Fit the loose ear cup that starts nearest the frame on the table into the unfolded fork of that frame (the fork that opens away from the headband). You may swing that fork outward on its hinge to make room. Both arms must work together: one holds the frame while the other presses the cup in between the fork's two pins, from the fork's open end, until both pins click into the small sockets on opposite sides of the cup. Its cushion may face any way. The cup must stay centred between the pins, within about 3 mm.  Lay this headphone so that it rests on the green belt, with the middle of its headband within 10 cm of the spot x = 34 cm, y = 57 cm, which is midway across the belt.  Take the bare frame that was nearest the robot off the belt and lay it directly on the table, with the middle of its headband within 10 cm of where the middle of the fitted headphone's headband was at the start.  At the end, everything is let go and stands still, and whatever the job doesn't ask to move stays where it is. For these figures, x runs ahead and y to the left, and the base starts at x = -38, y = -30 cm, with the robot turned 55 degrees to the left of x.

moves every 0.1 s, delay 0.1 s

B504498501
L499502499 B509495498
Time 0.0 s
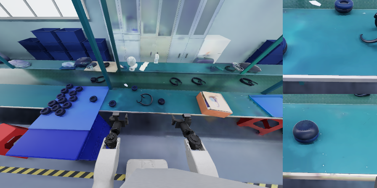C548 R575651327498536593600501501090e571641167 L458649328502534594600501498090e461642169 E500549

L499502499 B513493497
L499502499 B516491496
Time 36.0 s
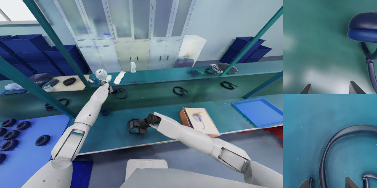C549 R483674297443582494486498599034e608638248 L403667393473585545588503547035e406628261 E500549

hold
hold
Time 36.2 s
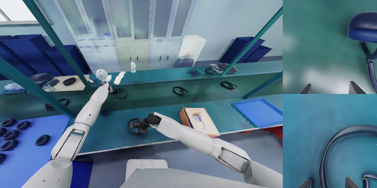C549 R483674297443582494486498599034e608638248 L403667393473585545588503547035e406628261 E500549

hold
hold
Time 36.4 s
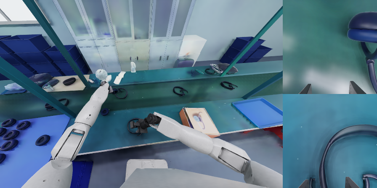C549 R483674297443582494486498599034e608638248 L403667393473585545588503547035e406628261 E500549

done
